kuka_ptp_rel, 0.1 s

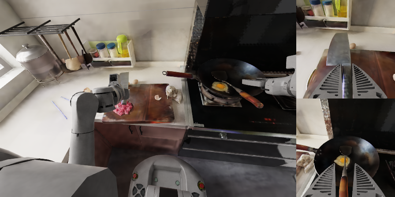R joints -84 -56 43 -137 87 -59 -21, 509 -349 258, 78 13 -61, 17 -99 0, 53. L joints 60 7 -9 -140 -50 79 46, 529 290 134, 73 14 -67, 18 -98 0, 29. Base. Head 9 50. Camera 46 33 663, 63 15 -76, 13 -99 -9

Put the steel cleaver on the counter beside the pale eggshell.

R: GRIP(55.2)
L: PTP_REL {A1 -0.08, A2 2.21, A3 -1.96, A4 1.10, A5 -0.50, A6 -0.36, A7 -2.49}
L: GRIP(0.0)
